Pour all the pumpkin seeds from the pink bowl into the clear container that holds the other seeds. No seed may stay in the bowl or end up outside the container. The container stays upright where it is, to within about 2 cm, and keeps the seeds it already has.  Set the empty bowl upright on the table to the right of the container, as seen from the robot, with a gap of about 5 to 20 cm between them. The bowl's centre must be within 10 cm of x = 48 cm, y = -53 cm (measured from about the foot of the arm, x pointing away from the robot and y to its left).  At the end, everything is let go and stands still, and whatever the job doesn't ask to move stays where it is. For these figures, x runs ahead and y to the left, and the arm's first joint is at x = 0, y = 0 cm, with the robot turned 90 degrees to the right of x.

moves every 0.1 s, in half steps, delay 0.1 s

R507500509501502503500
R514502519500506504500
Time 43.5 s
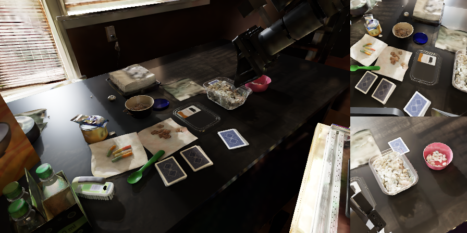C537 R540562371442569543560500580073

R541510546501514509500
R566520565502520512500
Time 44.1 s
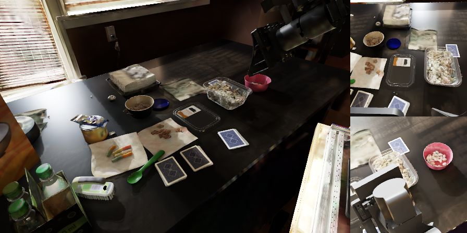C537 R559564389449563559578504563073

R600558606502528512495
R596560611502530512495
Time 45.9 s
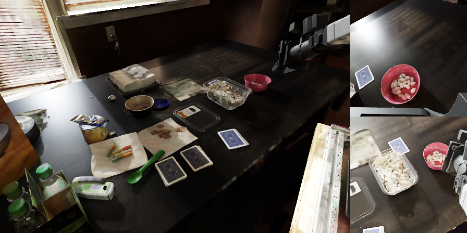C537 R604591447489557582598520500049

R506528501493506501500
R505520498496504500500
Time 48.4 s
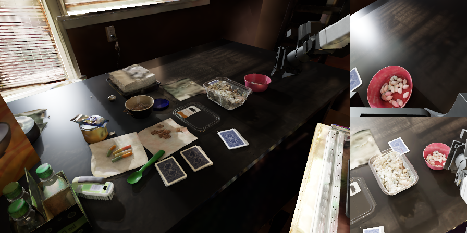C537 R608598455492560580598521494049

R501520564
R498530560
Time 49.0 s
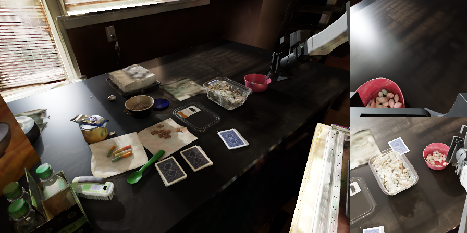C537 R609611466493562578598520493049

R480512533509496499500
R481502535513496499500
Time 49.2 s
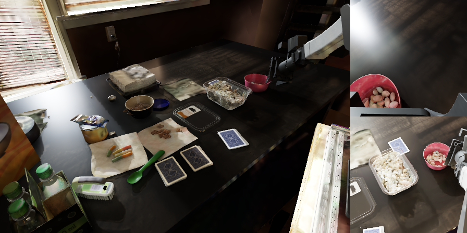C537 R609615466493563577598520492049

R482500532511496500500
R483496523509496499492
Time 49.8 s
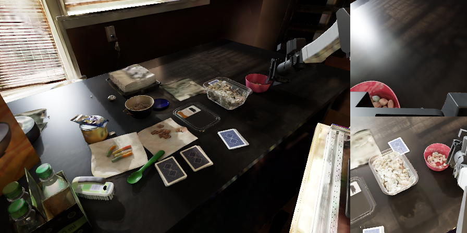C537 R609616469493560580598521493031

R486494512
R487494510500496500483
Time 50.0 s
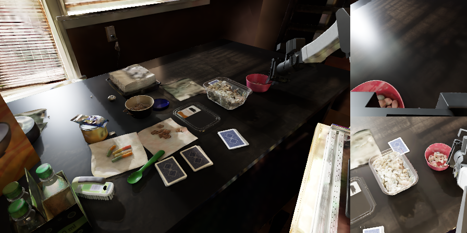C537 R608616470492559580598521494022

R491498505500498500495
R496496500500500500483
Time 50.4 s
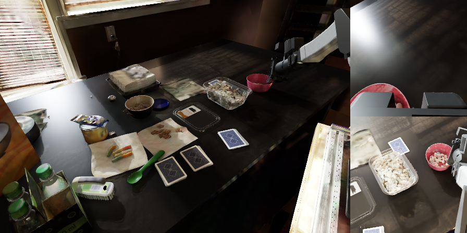C537 R607616471491559581598521495008

R499500497498500499493
R499496497498500499493
R499490497
R497474497
R495458496
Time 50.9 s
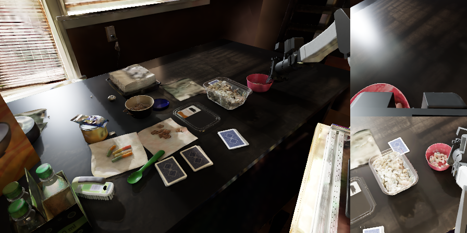C537 R607616471491559580598521495008

R490426493
R483394493
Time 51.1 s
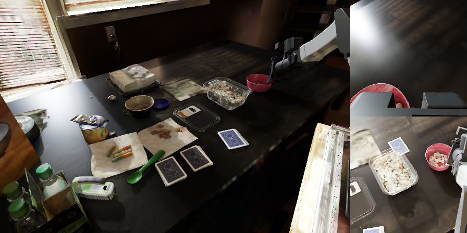C537 R607615471491560579598521495008

R472364488
R465334490508500501493
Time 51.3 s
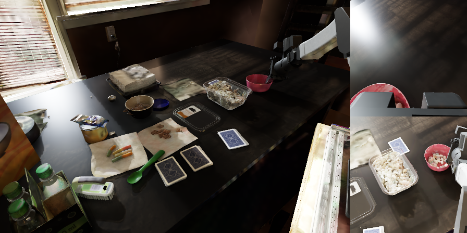C537 R605614469491563577598520495008

R475348498513500501493
R474358495514502502493
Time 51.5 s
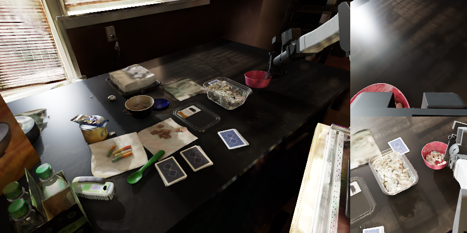C537 R602607469490564576598519496008

R473378486510504502493
R476404481506506502493
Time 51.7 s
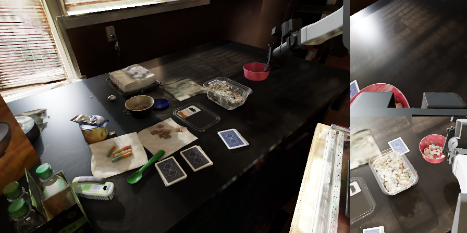C537 R600599469490562578598519497008

R476412485507506505493
R488418493509506504493
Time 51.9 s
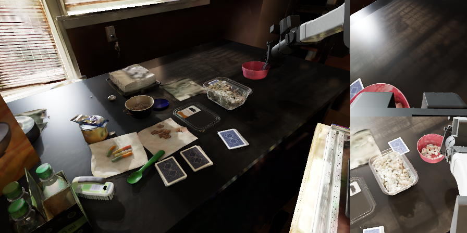C537 R597597468490563577598518497008

R499422497511506505493
R506422501514506504493
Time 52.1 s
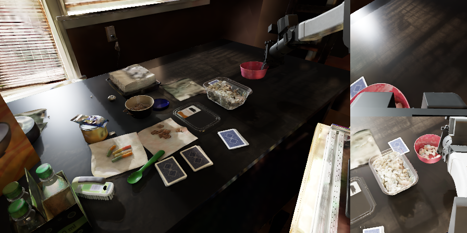C537 R596597467490564576598519497008

R506422502514506504493
R506420502514506504493
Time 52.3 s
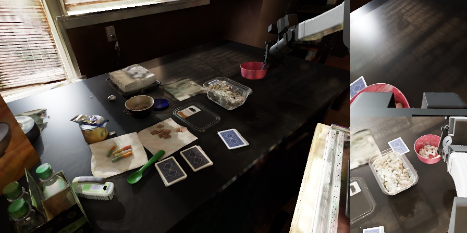C537 R596597467491565576598518496008

R506420502516504504493
R504424506516504504493
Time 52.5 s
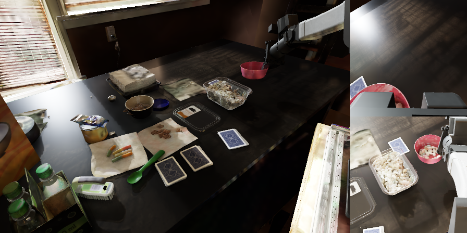C537 R596596466491564576598518496008

R504438506514502504493
R502468505507502503493
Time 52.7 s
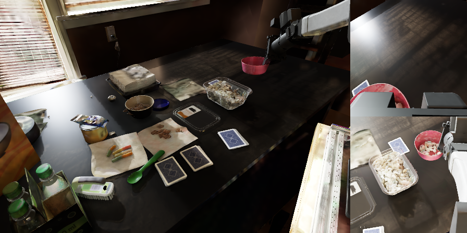C537 R596589467491561579598520496008

hold
R500516500
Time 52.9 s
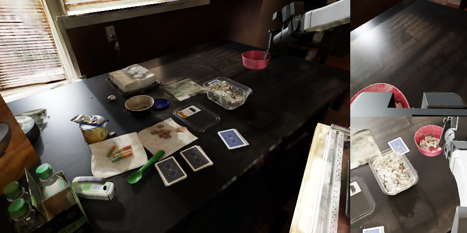C537 R596585467491558581598521496008

R500518500
R500518500
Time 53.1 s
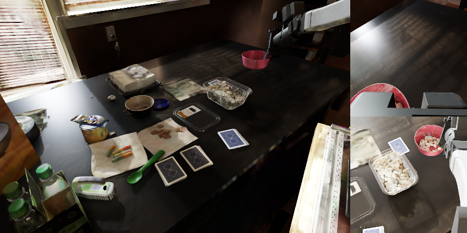C537 R596585467491558581598521496008

R500518500
R500518500
R500518500
R500518500
R498518499
R500516500
R500516500
R500516500
R500514500
R500510500
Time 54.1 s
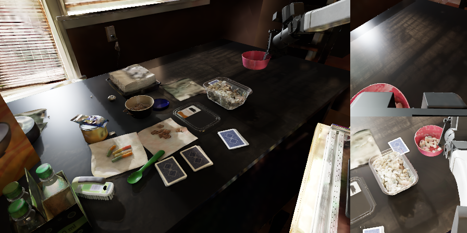C537 R596586467491559580598521496008

R500506500
hold
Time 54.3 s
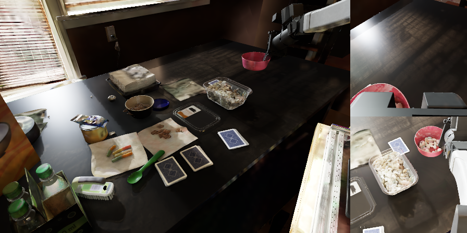C537 R596587467491559580598521496008

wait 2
R499494506506498496493
R500486511511496494493
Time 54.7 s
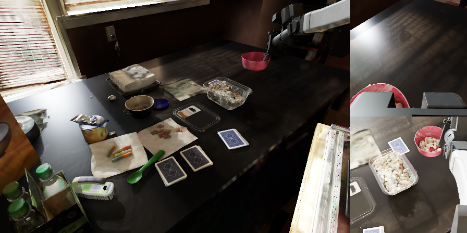C537 R596587467491559580598521496008

R501470518522488485493
R503456523529484478493
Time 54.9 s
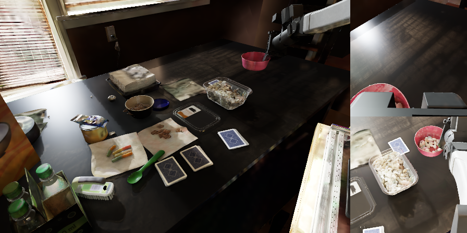C537 R596587468491558581598520496008

R500436522541476465493
R496416520551472457493
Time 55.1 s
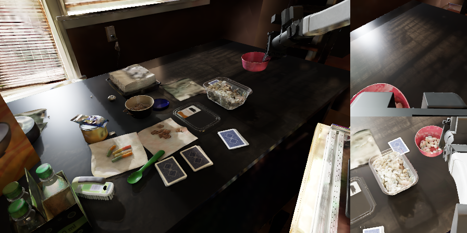C537 R596587469491554583599516500008

R485398511557470448493
R469370506563468444493
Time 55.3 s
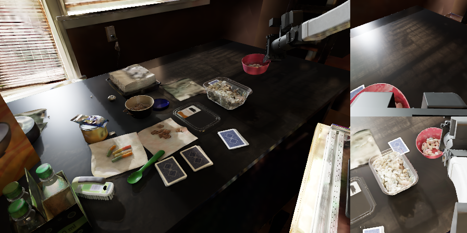C537 R597590470491550586600506507008

R452346501571470441493
R444336498573472440493
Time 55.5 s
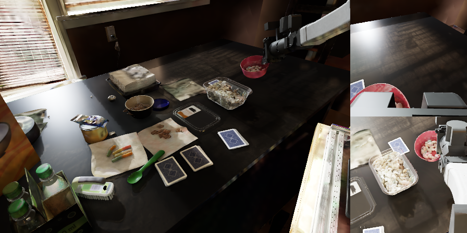C537 R594589469488544589598493517008

R439346489572476437493
R440358483569482436493
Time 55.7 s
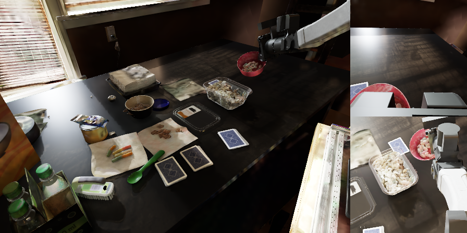C537 R588583468485533593595478524008

R437376475565486434493
R435386470563490433493
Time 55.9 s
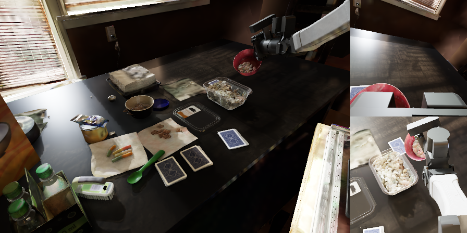C537 R582579467482524595588461527008

R434400465559492432493
R435410464558496431493
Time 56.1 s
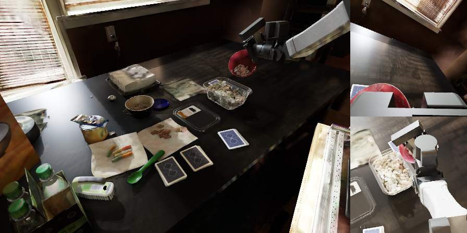C537 R575578464479517596579445527008

R442426467551498432493
R450444470542500433493
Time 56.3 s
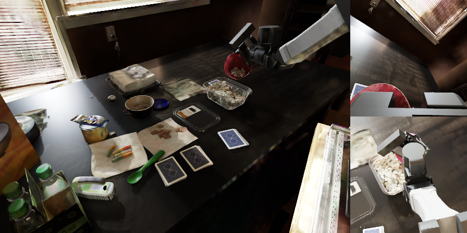C537 R568576461477510597568430524008

R462462477533502438493
R471480481523504440493
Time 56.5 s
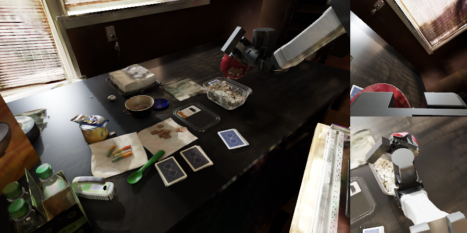C537 R563572459475504597556419518008

R478494484517506444493
R479496482516506446493
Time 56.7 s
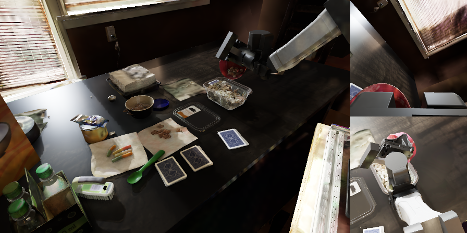C537 R560572457475503597545412514008

R479494482518504449493
R477492482517504451493
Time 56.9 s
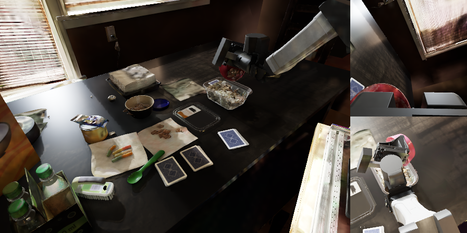C537 R558573456475503597534407512008

R477492482517504451493
R476490481517504451493
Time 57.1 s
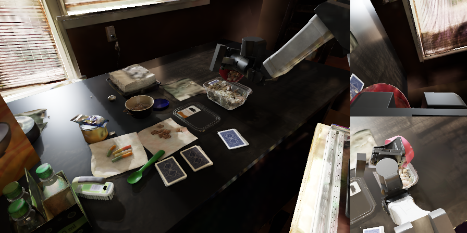C537 R555573455475503597524403509008

R476490481518504449493
R474492480516504448493
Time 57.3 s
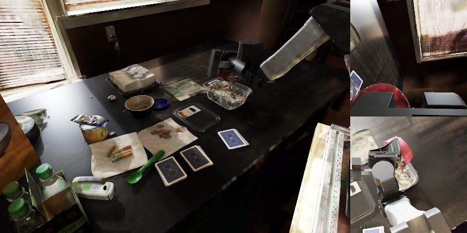C537 R553574453475502597514401506008

R473492477518504442493
R470494474520504439493
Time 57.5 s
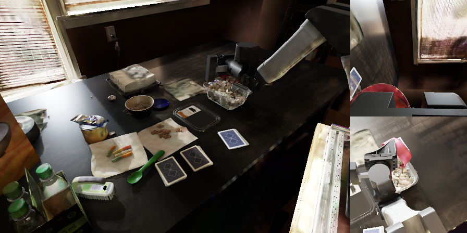C537 R551574452475502597502400503008

R468498473519504436493
R468504473519504436493
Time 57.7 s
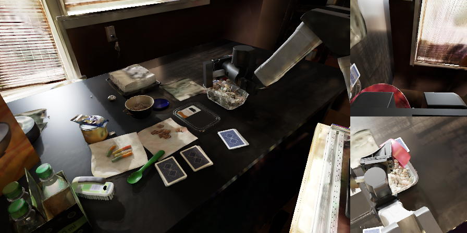C537 R548574450475501597489401499008

R476504479515504445493
R485502485511504455493
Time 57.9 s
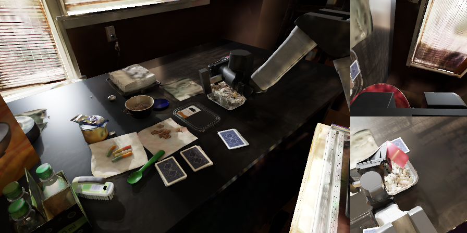C537 R545575448474502597475403495008

R493496491507504468493
R498492495507504479493
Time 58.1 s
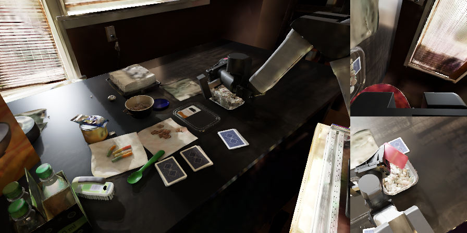C537 R544576447475502597466406493008

R497492497505502487493
R497496497504502491493
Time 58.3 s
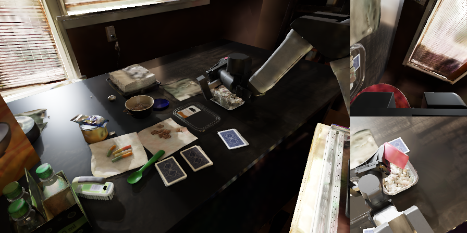C537 R544576447475502597463407492008

R497498497501502492493
R497498497501502492493
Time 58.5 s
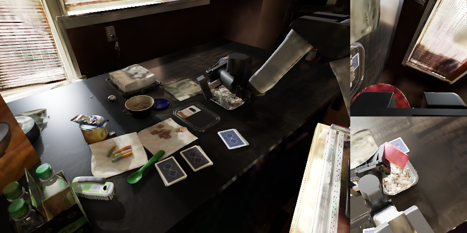C537 R544576447475501597462408492008

R497498497501502494493
R497500497
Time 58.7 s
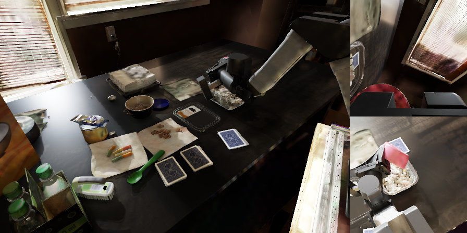C537 R544575447476501597461408492008

hold
hold
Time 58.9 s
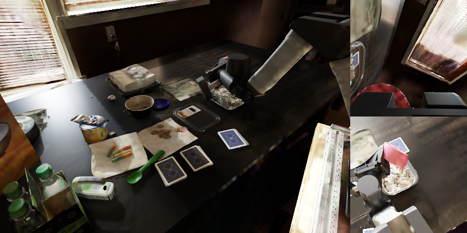C537 R543575447476501597460409491008

hold
hold
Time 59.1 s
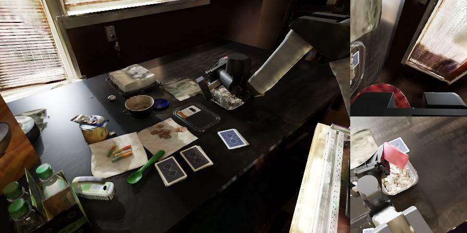C537 R543575446476501597459409491008

R504506506492498503493
R508512512484498506493
R526510526472502521493
R541502537463504536493
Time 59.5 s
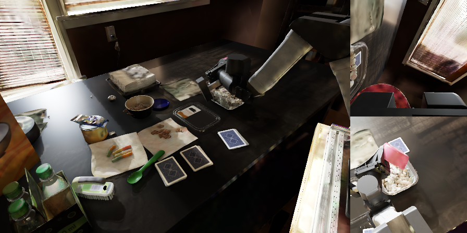C537 R544578447476505597459409495008

R563476555457510560493
R578444568460514579493
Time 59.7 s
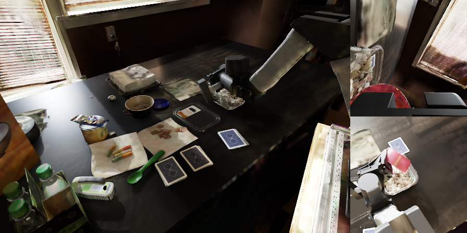C537 R547583449479515597464407506008

R580430573463518591493
R579440569462520595493
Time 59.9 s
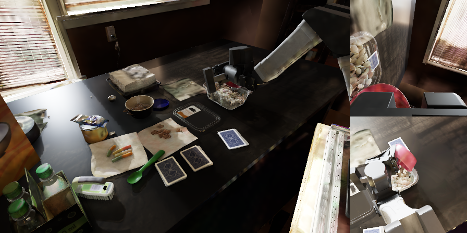C537 R554581455483520596480403516008

R575470563457520595493
R572490555456520594493
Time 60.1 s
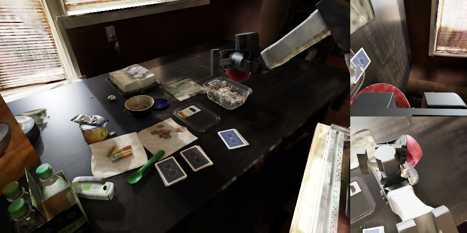C537 R562576461486523596503403523008

R570502550456522594493
R568512549457524595493
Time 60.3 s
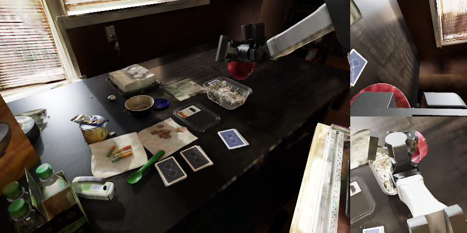C537 R569576467488528595525408530008

R567530548458528593493
R563558546454528591493
